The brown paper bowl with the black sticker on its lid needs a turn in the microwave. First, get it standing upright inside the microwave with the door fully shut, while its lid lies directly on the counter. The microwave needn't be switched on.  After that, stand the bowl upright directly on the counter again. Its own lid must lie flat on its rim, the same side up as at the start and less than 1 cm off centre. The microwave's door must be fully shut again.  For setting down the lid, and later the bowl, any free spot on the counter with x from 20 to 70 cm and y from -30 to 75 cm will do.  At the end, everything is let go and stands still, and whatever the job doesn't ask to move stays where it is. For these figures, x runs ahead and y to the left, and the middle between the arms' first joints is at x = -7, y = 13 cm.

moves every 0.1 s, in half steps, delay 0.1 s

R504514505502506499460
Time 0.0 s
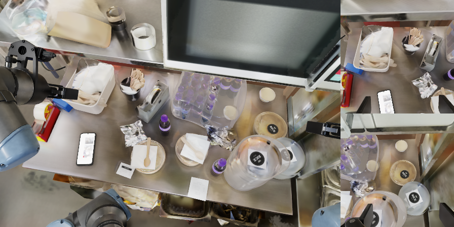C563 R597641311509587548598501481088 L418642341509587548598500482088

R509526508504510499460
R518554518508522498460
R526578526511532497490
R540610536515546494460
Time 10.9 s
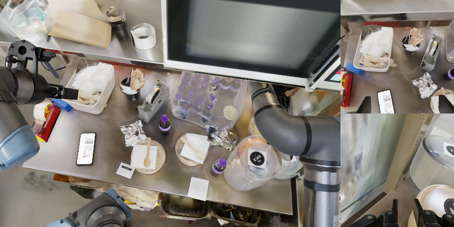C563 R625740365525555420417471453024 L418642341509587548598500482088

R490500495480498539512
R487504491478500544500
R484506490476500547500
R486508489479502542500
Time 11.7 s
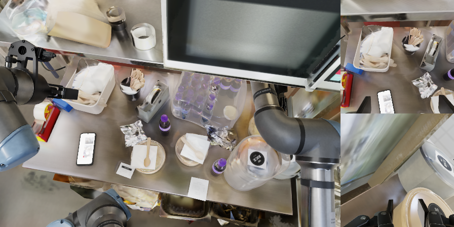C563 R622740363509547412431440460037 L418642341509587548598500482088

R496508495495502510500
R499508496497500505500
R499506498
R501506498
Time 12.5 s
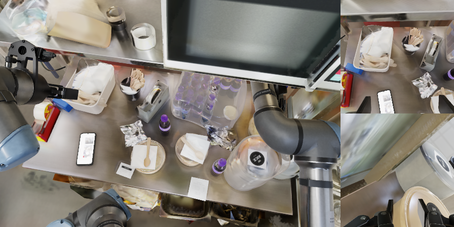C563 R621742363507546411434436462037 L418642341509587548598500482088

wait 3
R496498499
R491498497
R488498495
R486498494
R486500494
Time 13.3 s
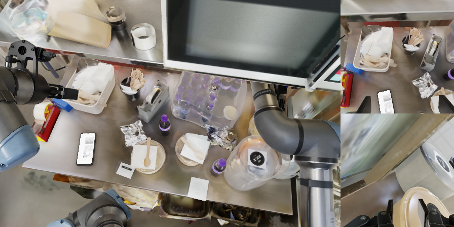C563 R621742362507546411434436462037 L418642341509587548598500482088

R486500496
R488498495
R491498497
R493494498
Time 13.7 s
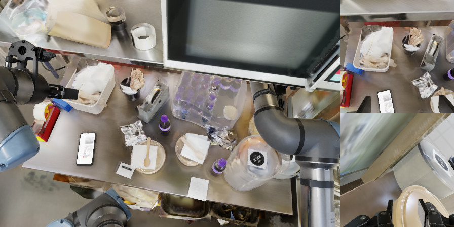C563 R620742361507546411434436462037 L418642341509587548598500482088

R494492500
R496490501
R496488501
R496486501
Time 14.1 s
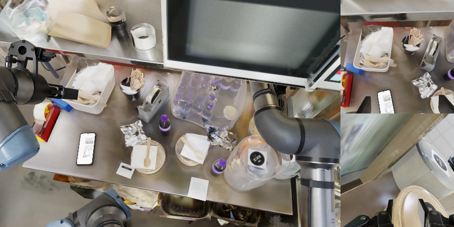C563 R619741361507546411434436462037 L418642341509587548598500482088

R496486501
R496486501
R496486501
R496486501
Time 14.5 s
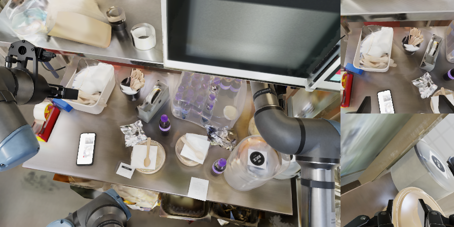C563 R619739361507546411434436462037 L418642341509587548598500482088

R496486501
R494486502
R494486502
R492486500
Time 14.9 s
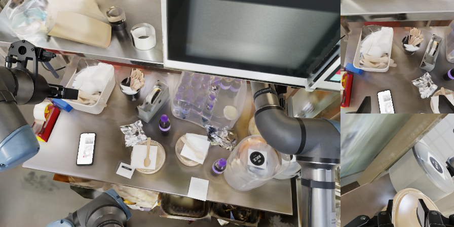C563 R619738361507546411434436462037 L418642341509587548598500482088

R489486499
R487488500
R487492498
R487494498
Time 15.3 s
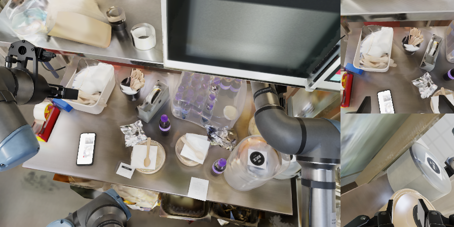C563 R618736361507546411434436462037 L418642341509587548598500482088

R487496498
R489498497
R491498498
R494500500
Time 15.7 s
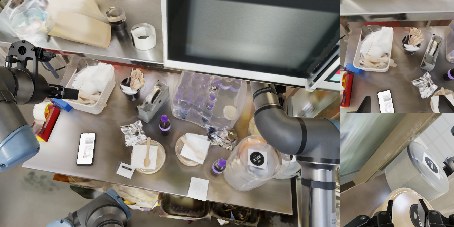C563 R617736361507546411434436462037 L418642341509587548598500482088

R496500501
hold
hold
hold
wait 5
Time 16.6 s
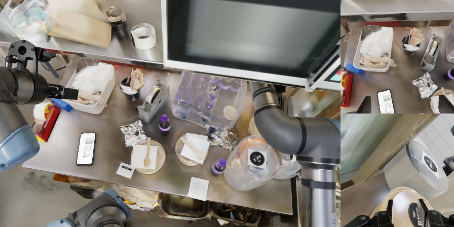C563 R617736361507546411434436462037 L418642341509587548598500482088

hold
R501498496500494500482 L511504501500500500460
R500496492499486498482 L519510501501500498460
R501494483501470498482 L542520502501502496460
R500488479503458495490 L559532503502502493490
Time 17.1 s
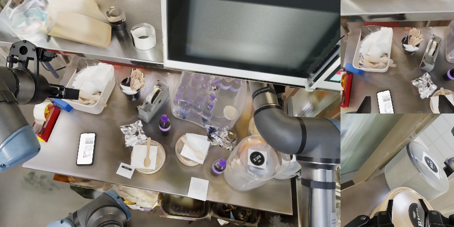C563 R617736360510546412435436460022 L419643341509587548598499482075

R500490473507444494500 L579540506502502491460
R500492466508436493500 L592546506503504491460
R498496465513434494500 L598548506503504491460
R497498463515436495500 L600548506503504491460
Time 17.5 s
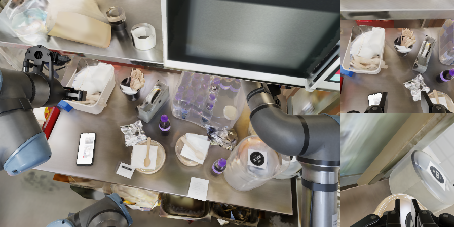C563 R617735357531547418444439444018 L429647342513586549598496481036

R494500464519438501500 L602550505503502489464
R490500466522442504500 L602550505503502489478
R485498469524442512500 L608554505503502489491
R477494471528444517500 L614558505502504487493
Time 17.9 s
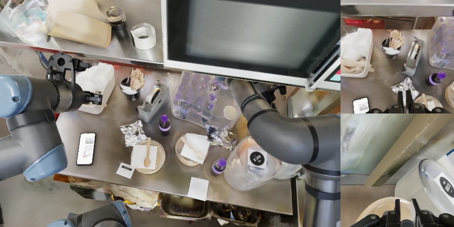C563 R616736353550554432461444427018 L441653343517585550598492480001

R466492477529442527500 L629566507502504487500
R456490480530440537500 L644574507504504484500
R444490481528438550500 L664582510503504482500
R436492482524438560500 L678590509504504480500
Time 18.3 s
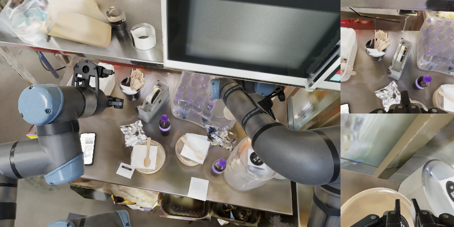C563 R611735350556567452487450414018 L457661344523583551597487478000

R431494479516436568500 L689594510504506480500
R428498476508436575500 L695598509504506478500
R428500469498434578500 L699598509504506478500
R431502464491434580500 L701600509502506479500
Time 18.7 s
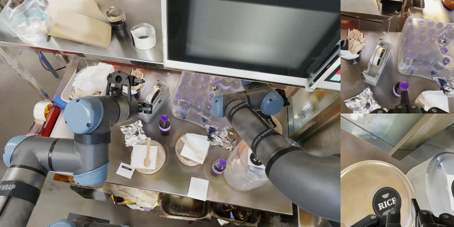C563 R603735348544584470523457413018 L479672346531580552595479475000

R437506456481434577500 L698596512502504479500
R444508452474436574500 L696594512501504481500
R452510452471442565500 L675584514499504484500
R460512451471448557500 L657574516500506485500
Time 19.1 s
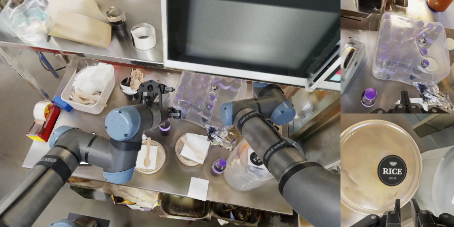C563 R595736343523593471558463428018 L502683347539576552592471474000

R473510458475458543500 L626554517498504488500
R480510466479468534500 L598542514499504490500
R489508476485478521500 L564526510498502494500
R494506485491486513500 L540516507
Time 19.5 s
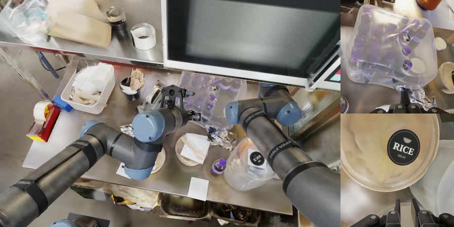C563 R592737338512593465575468443018 L517690349543575550590467472000

R498504492495492506500 L520508504
R499502496 L509504503
L505502503
hold
